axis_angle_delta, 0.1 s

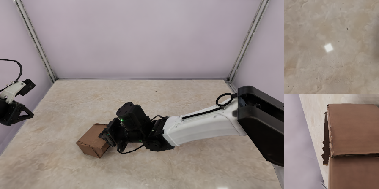R 245 151 103, 29 83 -47, -23 -42 -88, 1. L 270 394 186, 51 -24 -83, -42 -91 1, 0. Camera -86 4 580, 76 0 -65, 0 -100 0

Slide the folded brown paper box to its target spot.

right position: 3.8 6.1 0.7; rotation: 0.84 -0.54 -0.05 9.4; gripper: 0.0
left rotation: -0.07 1.00 0.03 0.1
